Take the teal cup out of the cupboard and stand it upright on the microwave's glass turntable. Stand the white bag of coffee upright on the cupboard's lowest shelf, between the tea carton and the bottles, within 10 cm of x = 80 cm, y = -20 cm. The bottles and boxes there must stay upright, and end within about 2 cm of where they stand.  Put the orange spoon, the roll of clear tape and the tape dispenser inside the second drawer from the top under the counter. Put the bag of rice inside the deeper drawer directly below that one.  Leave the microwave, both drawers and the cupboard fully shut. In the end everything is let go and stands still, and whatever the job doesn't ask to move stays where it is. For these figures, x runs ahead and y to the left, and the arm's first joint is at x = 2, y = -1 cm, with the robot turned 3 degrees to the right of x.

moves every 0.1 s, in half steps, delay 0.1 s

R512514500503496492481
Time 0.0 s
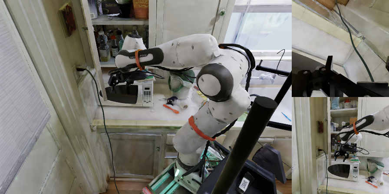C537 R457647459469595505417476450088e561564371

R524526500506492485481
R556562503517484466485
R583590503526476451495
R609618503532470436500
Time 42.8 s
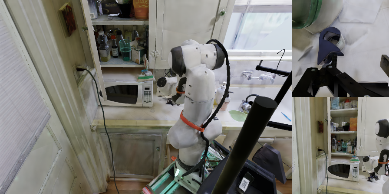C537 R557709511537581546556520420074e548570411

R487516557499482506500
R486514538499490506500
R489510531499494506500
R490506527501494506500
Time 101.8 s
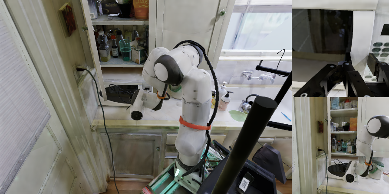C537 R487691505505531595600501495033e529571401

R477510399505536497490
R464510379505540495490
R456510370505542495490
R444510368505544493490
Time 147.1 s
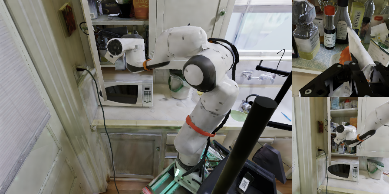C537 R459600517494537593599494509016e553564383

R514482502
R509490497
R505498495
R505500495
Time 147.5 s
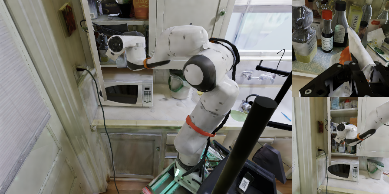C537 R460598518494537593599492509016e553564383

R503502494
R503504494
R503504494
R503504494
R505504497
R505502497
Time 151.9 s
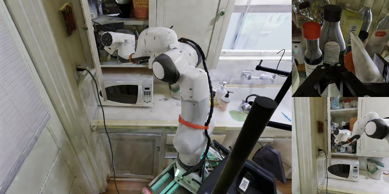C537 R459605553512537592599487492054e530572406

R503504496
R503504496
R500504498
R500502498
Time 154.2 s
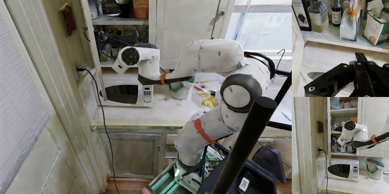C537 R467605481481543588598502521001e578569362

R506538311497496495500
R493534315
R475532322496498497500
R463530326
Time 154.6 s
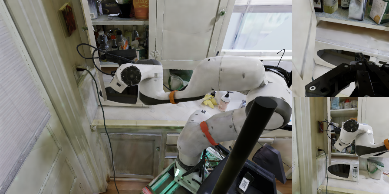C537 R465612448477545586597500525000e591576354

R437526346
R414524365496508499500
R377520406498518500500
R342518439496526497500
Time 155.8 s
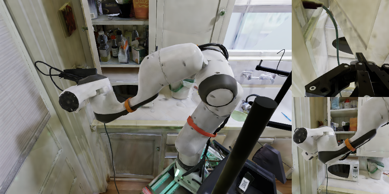C537 R430624437494546589600500507000e550564368

R482476511506506501500
R487476508506504501500
R489478508506504501500
R489480508506504501500
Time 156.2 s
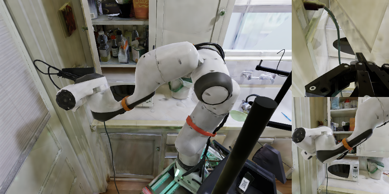C537 R428623439495546589600500505000e547564370

R489484508
R489492504
R492500501
R496502499
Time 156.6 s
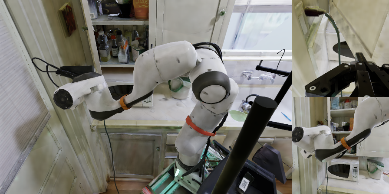C537 R427621440496544590600500504000e546564371

hold
hold
R504498501
R504498501
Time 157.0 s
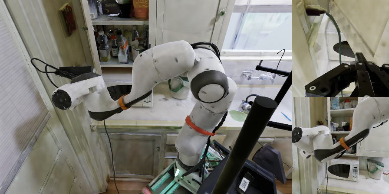C537 R426622439496544590600500504000e545564372

R504498501
R504498501
R504498501
R504498501
R504498501
R508498501
R514498504
R526500512500502500500
R540502518500504500500
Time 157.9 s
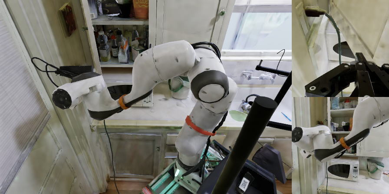C537 R427621440497544590600500503000e546564371

R551504522500506500500
R559506523498506500500
R565506526498506500500
R570508531498508500500
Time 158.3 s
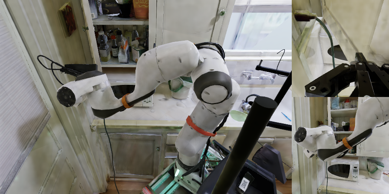C537 R433620444500542591600500500000e548564370

R582510547498512500500
R592512559498516502500
R607512580498520502500
R617512595500524502500
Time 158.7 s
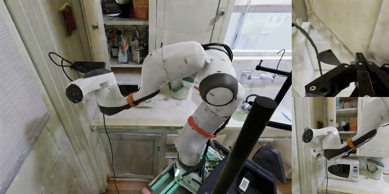C537 R444620451507541591600499492000e553564368

R616512609500520502500
R613512617502514502500
R604510624504506501500
R599508627504498501500
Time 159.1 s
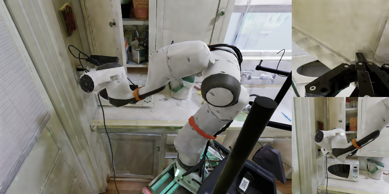C537 R460620467518540590598500480000e556564367

R593508628504492499500
R589508627504488499500
R579508628505482497500
R569508628503478496500e512500514
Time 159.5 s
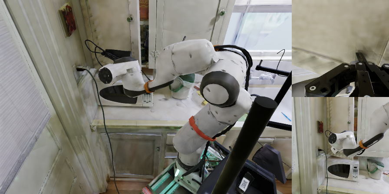C537 R473620488517537591598501481000e559564367

R557508626503476496500e502498527
R549508625502476498500
R534512617500478498500
R521512613498480500500
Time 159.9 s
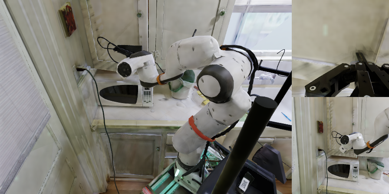C537 R484620507508534594600500491000e561564370

R504512604498484502500
R495510596498488502500
R489512581498490502500
R485512569498492502500
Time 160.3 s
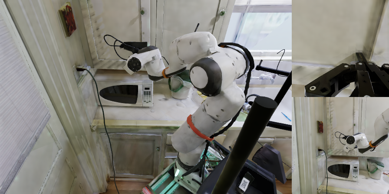C537 R488620522503533594600499497000e558564377

R483512554497492504500
R485510542497494504500
R487508532497494504500
R488508526497494504500
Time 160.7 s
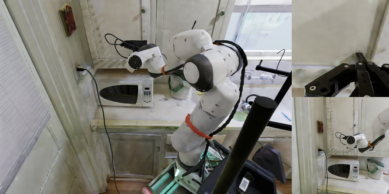C537 R488620527502533594600499498000e555563381

R490508523497494504500
R490508523497494504500
R491508519497494504500
R491508517497494504500
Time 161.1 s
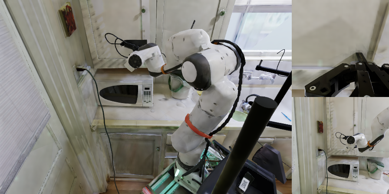C537 R487620529502533594600499498000e554564383

R492508515497494504500
R492508513497494504500
R490508511495496503500
R490508511495496503500
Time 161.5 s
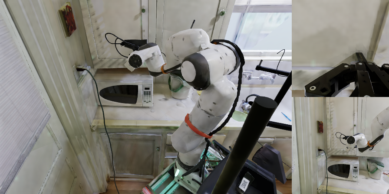C537 R487620530501533594600499499000e553564383

R493508509
R494506509
R494506509
R496506510
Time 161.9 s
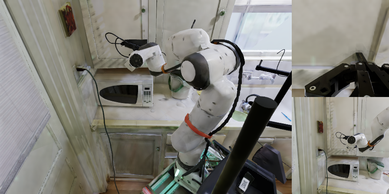C537 R487620530500534594600500500000e553564383

R496506510
R496506510
R496506510
R496504510
R496504510
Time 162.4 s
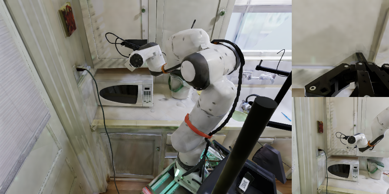C537 R487620530500534594600500500000e553564383

R496504510
R496504510
R500504498
R504502488
R509498455500500500540
R516494422500500500540
R519490381500500500540
R523484352500502500540
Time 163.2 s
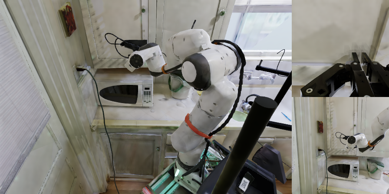C537 R485620525498534594600500502021e555564380

R528484363500504500540
R531488381498506498540
R531496418499506496540
R529504446499506494539
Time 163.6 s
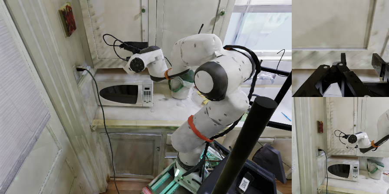C537 R486617512496533594600503503053e561564370

R524508465497506493530
R520510475497506493521
R516508478497504493512
R516508478499504494500
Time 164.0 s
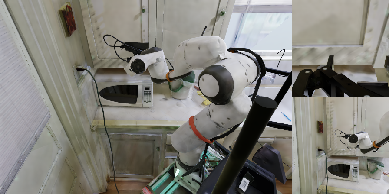C537 R487617509497534594600502502086e564565367

R513504480
R509502483
R506498489
R503498494
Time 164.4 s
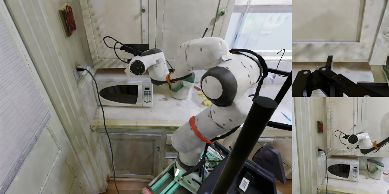C537 R489618507499534594600500501088e565565365

hold
hold
R497502506
R497502506
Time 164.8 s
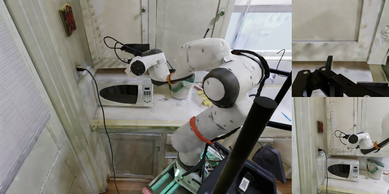C537 R489618506500534594600500501088e566566364

R497502506
R497502506
R497502506
R497502506
R497500506
R497500506
R497498504
R497496504
R497496504
R497496504
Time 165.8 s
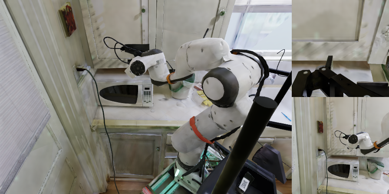C537 R489618506500534594600500501088e566565364

hold
hold
hold
hold
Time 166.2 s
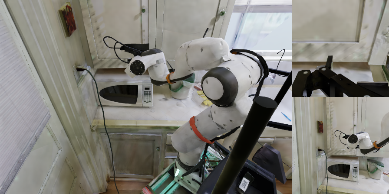C537 R489618506500534594600500501088e565565365

hold
hold
hold
hold
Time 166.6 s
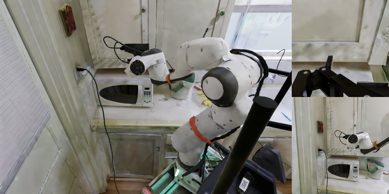C537 R489618506500534594600500501088e565565365

hold
hold
hold
hold
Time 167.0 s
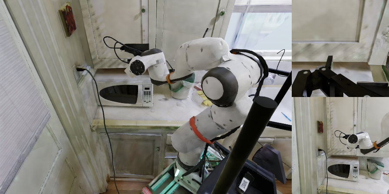C537 R489618506500534594600500501088e565565365

hold
hold
hold
hold
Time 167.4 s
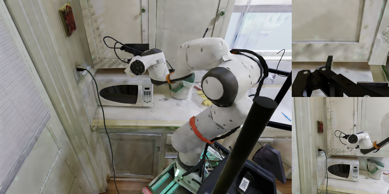C537 R489618506500534594600500500088e565565365

done
